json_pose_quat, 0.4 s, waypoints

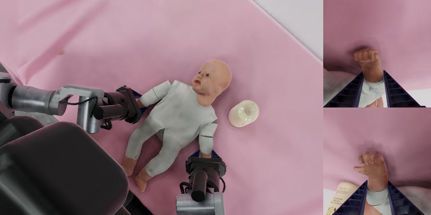R 328 -177 28, 46 19 -87, -64 75 -17, 39. L 305 98 26, 45 -15 -88, 38 92 4, 40. Camera 187 -105 1136, 13 13 -98, 69 -73 0
{"right": {"position": [0.328, -0.177, 0.028], "rotation": [0.256, -0.353, 0.900, 0.005], "gripper": 0.039}, "left": {"position": [0.305, 0.098, 0.026], "rotation": [0.242, 0.195, 0.950, -0.030], "gripper": 0.040}}

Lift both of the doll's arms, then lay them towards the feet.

{"right": {"position": [0.329, -0.176, 0.028], "rotation": [0.257, -0.354, 0.899, 0.004], "gripper": 0.060}, "left": {"position": [0.303, 0.096, 0.025], "rotation": [0.242, 0.194, 0.950, -0.034], "gripper": 0.053}}
